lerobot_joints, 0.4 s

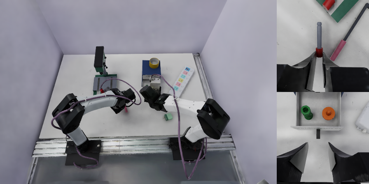R joints 49 83 45 -14 38 38, 287 -110 103, 79 -4 -62, -5 -100 0, 46. L joints -52 96 61 -54 -30 -95, 220 112 62, 39 30 -87, 68 -73 5, 15. Camera -184 -2 954, 51 -2 -86, -3 -100 1
{"right_j1.pos": 48.7, "right_j2.pos": 83.3, "right_j3.pos": 45.5, "right_j4.pos": -13.9, "right_j5.pos": 37.5, "right_j6.pos": 37.8, "right_grip.pos": 53, "left_j1.pos": -51.7, "left_j2.pos": 96.3, "left_j3.pos": 60.7, "left_j4.pos": -54.2, "left_j5.pos": -29.6, "left_j6.pos": -95.1, "left_grip.pos": 18}

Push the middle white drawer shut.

{"right_j1.pos": 48.7, "right_j2.pos": 83.3, "right_j3.pos": 45.5, "right_j4.pos": -13.9, "right_j5.pos": 37.5, "right_j6.pos": 37.8, "right_grip.pos": 53, "left_j1.pos": -51.0, "left_j2.pos": 100.9, "left_j3.pos": 60.2, "left_j4.pos": -55.6, "left_j5.pos": -29.2, "left_j6.pos": -102.0, "left_grip.pos": 0}
